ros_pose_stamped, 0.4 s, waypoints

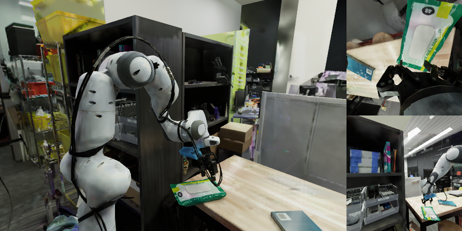R 459 -253 68, -3 -24 -97, 59 78 -21, 75. Camera -369 -431 580, 89 40 -23, 41 -91 0
pose: {position: {x: 0.4588, y: -0.2528, z: 0.0678}, orientation: {x: 0.312, y: 0.942, z: -0.120, w: 0.023}}
gripper: {position: 0.0753}

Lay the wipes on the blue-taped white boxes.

pose: {position: {x: 0.3795, y: -0.1345, z: 0.0874}, orientation: {x: 0.125, y: 0.941, z: -0.315, w: 0.016}}
gripper: {position: 0.0751}
